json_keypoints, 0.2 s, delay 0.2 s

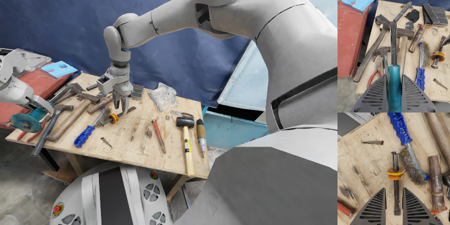R 396 -92 69, -1 0 -100, 86 51 -1, 44. L 378 188 132, 31 -22 -92, -41 -91 8, 39. Base. Head -27 47. Camera -115 -3 578, 59 -44 -68, -40 -89 23
{"right": {"points": [397.4, -92.1, 188.5, 369.1, -108.7, 68.8, 423.8, -76.0, 68.2]}, "left": {"points": [340.8, 214.9, 243.5, 365.8, 161.2, 135.0, 389.9, 215.1, 130.0]}, "base": [0.0, 0.0, 0.000], "head": [-0.479, 0.822]}

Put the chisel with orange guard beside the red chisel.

{"right": {"points": [399.8, -88.7, 184.5, 371.4, -106.1, 64.6, 427.5, -72.3, 64.3]}, "left": {"points": [340.8, 215.0, 243.5, 373.9, 179.1, 133.4, 382.0, 197.3, 131.8]}, "base": [-0.1, 0.0, 0.000], "head": [-0.479, 0.819]}
